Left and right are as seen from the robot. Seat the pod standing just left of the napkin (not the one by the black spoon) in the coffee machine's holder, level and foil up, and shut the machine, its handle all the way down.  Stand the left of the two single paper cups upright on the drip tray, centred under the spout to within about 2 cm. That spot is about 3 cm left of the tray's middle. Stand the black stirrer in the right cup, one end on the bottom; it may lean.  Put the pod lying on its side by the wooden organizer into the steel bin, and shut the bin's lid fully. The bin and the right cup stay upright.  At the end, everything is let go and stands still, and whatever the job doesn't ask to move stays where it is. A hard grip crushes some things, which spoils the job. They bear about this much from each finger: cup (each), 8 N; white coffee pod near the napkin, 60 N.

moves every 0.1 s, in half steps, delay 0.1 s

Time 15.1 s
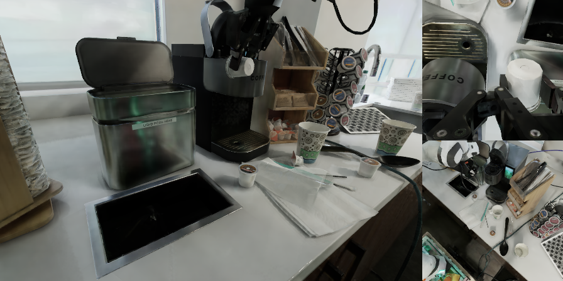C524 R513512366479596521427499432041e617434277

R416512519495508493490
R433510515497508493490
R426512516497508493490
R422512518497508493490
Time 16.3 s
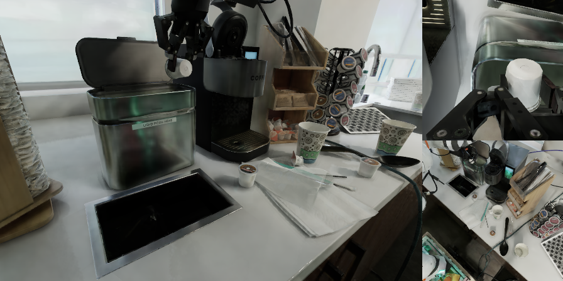C524 R479514371478595520429499430041e592449289

R466508509499510494490
R473508506499508494490
R479508505497508493490
R481508503497508493490
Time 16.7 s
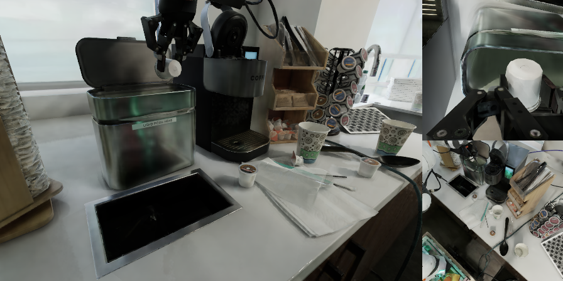C524 R474515372478595521429499430041e587454291

R483506503497508493490
R483508503499508494490
R488508502499508494490
R494508499497510493490
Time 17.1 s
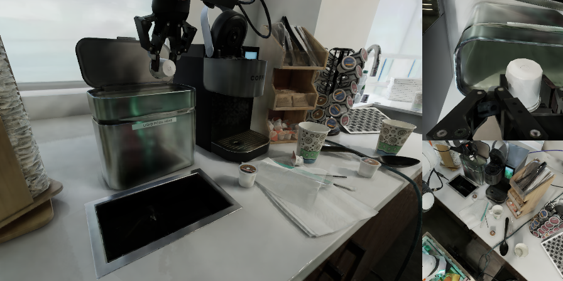C524 R470515373478595520429499430041e584458292

R500508498497510493490
R504508499497510493490
R507506497497508493490
R509508497497508493490
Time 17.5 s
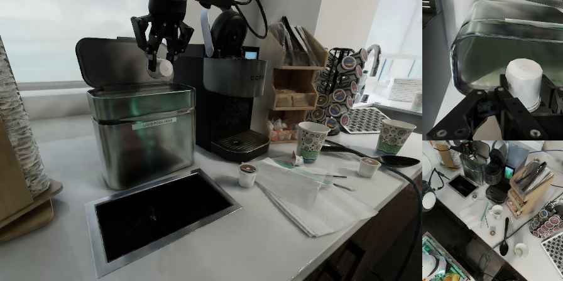C524 R469515373479596520428499430041e583459293

R506506499499508496490
R504504501501506496490
R504502501
hold
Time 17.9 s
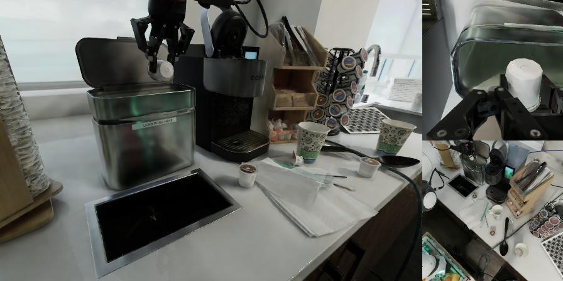C524 R470516372481596519426499433041e582460293

hold
hold
R504500503
hold
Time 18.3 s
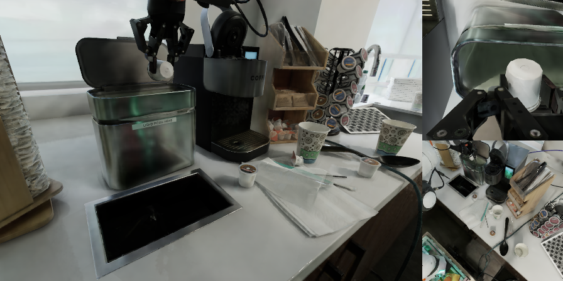C524 R470516372482596520426500433041e582461293

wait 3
R499504504497502504490
R497508508495502507490
R491520517487508518490
R484530524481510527490
R475552526477512529490
R471570526477510529490
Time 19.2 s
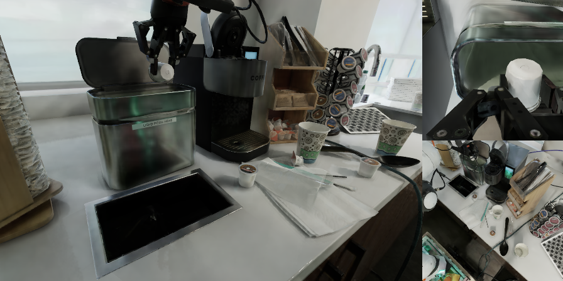C524 R470518375478596517423493436041e582461295

R465584515481506519490
R461590506484500512490
R458590499487498506490
R453584500487496506490
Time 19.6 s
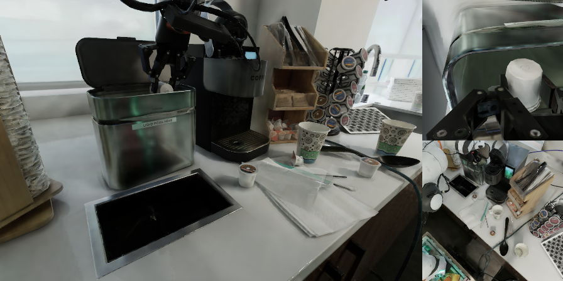C524 R468530377474596509421484440041e581466299

R461556504491496507490
R465548506491496507490
R470540507491498507490
R473538506489496504490
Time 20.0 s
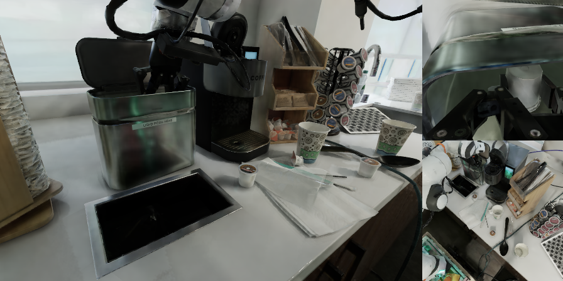C524 R464541377475597506421484440041e577473301

R477532504489496504490
R477528502491498505490
R479524503491498507490
R482520501491498507490
